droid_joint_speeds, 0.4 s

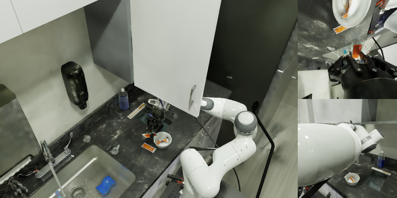R joints 57 -72 -86 -130 -29 101 -68, 382 -144 164, 0 70 -71, -91 29 29, 39. Camera -178 678 1419, 41 -59 -70, -82 -57 0

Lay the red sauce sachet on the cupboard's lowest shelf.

[-0.01, 0.21, 0.34, 0.47, 0.15, -0.25, 0.30, 1.00]
